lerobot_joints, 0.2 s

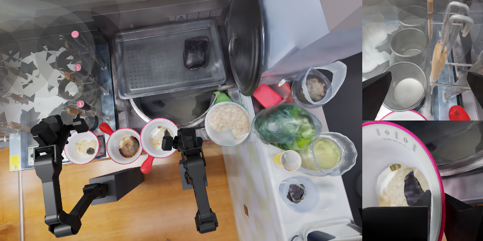R joints 3 48 53 -63 -15 21, 204 -196 186, 50 28 -82, -13 -91 -39, 4. L joints 1 70 74 -44 -1 0, 354 259 281, 77 3 -64, 3 -100 0, 85. Camera 128 -202 1146, 16 -3 -99, -16 -99 0
{"right_j1.pos": 2.5, "right_j2.pos": 47.9, "right_j3.pos": 52.7, "right_j4.pos": -62.8, "right_j5.pos": -15.0, "right_j6.pos": 20.8, "right_grip.pos": 5, "left_j1.pos": 1.1, "left_j2.pos": 69.8, "left_j3.pos": 74.3, "left_j4.pos": -44.1, "left_j5.pos": -0.7, "left_j6.pos": -0.3, "left_grip.pos": 99}

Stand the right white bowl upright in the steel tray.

{"right_j1.pos": 2.3, "right_j2.pos": 47.5, "right_j3.pos": 52.8, "right_j4.pos": -62.7, "right_j5.pos": -15.4, "right_j6.pos": 21.1, "right_grip.pos": 0, "left_j1.pos": 1.1, "left_j2.pos": 69.8, "left_j3.pos": 74.3, "left_j4.pos": -44.1, "left_j5.pos": -0.7, "left_j6.pos": -0.3, "left_grip.pos": 99}
